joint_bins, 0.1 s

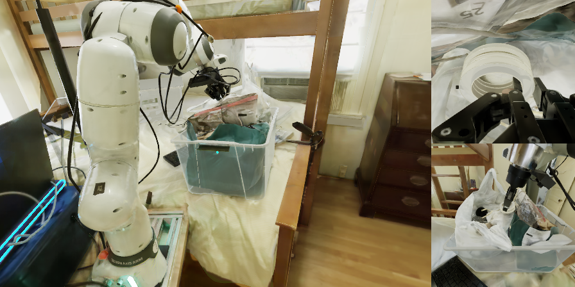R joints 17 13 59 -107 -34 124 28, 607 -254 342, 17 -34 -92, 46 85 -23, 16. Camera -412 -267 659, 89 6 -46, 3 -100 -6

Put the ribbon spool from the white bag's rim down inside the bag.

134 133 124 133 124 128 131 1
